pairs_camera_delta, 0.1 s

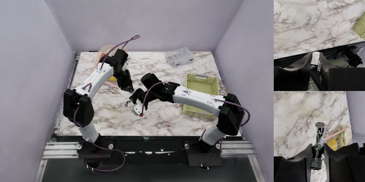R -22 50 827, -77 39 51, -61 -70 -38, 24. L -35 -11 863, 39 37 84, 90 -36 -25, 17. Camera 918, -1 -52 -86

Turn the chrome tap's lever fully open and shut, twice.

R: position x=+0 y=+0 z=-1 rotation rx=+0.3 ry=-0.1 rz=-0.4 grip=-24 | L: position x=-2 y=+4 z=-1 rotation rx=-0.8 ry=+0.1 rz=+1.2 grip=-17
